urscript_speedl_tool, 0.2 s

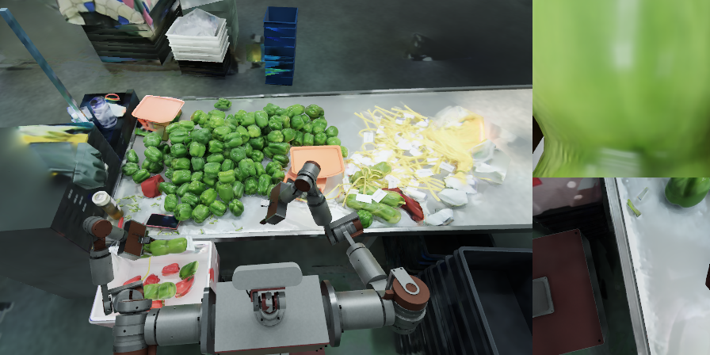R -33 1084 564, -48 87 8, 16 0 99, 83. L -545 1239 471, 50 87 1, 6 -2 -100, 56. Camera 1368, -2 82 57, 100 3 0

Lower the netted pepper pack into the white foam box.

speedl(in_tool([0.000, 0.000, 0.000, 0.00, 0.00, 0.00]), a=5) # right
rq_move(0) # right
speedl(in_tool([-0.160, 0.130, -0.112, 0.07, -0.21, 0.02]), a=5) # left
rq_move(209) # left
